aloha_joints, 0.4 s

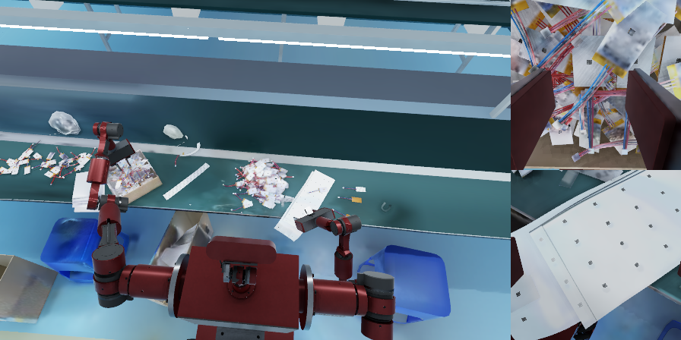R joints 116 -79 -94 -120 29 109 -9, 410 -246 93, 50 28 -82, 49 -87 0, 92. L joints -141 -61 106 -60 -32 107 -40, 589 681 136, 0 1 -100, 67 -74 0, 41. Camera -136 -41 1335, 53 3 -84, 8 -100 1
[-2.457, -1.059, 1.851, -1.043, -0.557, 1.866, -0.700, 0.45, 2.018, -1.377, -1.637, -2.088, 0.503, 1.901, -0.160, 1.00]

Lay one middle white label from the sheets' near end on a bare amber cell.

[-2.457, -1.059, 1.851, -1.043, -0.557, 1.866, -0.700, 0.45, 2.036, -1.388, -1.655, -2.062, 0.510, 1.923, -0.167, 1.00]
